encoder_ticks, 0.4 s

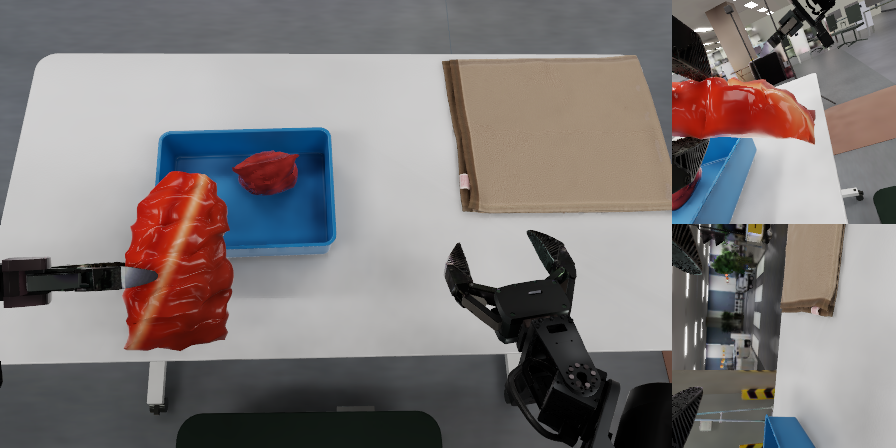R joints -44 -85 95 -135 121 17 49, 421 -243 189, 92 14 -37, -16 99 -5, 95. L joints 49 115 3 -105 -60 -8 52, 355 212 182, 19 -92 -34, 34 39 -86, 48. Camera 139 -8 884, 38 -3 -92, 0 -100 3
1547,1086,3125,511,3424,2244,2611,95,2611,3357,2084,855,1362,1959,2635,48

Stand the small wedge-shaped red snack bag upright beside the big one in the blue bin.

1547,1086,3125,511,3424,2244,2611,95,2563,3546,2137,860,1296,1886,2600,45
